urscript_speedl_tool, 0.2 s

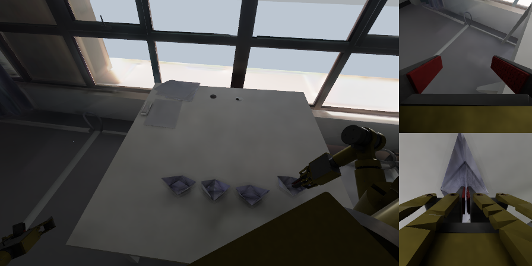R 439 776 434, -33 94 8, -21 1 -98, 3. L -624 778 263, -32 68 66, 91 1 43, 83. Base. Head -24 46. Camera 845, 0 71 70, 100 0 0

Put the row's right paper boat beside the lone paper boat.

speedl(in_tool([-0.007, 0.188, 0.037, -0.18, 0.00, -0.46]), a=5) # right
rq_move(242) # right
speedl(in_tool([0.000, 0.000, 0.000, 0.00, 0.00, 0.00]), a=5) # left
rq_move(0) # left
set_base([0.000, 0.000, 0.00])
set_head([0.00, 0.00])
